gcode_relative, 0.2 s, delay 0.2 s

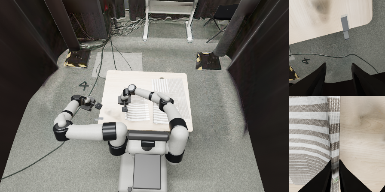R 394 178 77, -1 0 -100, -12 99 0, 12. L 321 435 138, 0 0 -100, -96 27 0, 46. Camera -177 27 1299, 47 0 -88, 3 -100 2

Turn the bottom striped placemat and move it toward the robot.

T1 G91 G1 X-0.6 Y-5.7 Z42.3 A0.0 B0.1 C-0.1 S0.0
T2 G91 G1 X0.0 Y0.0 Z0.0 A0.0 B0.0 C0.0 S46.2
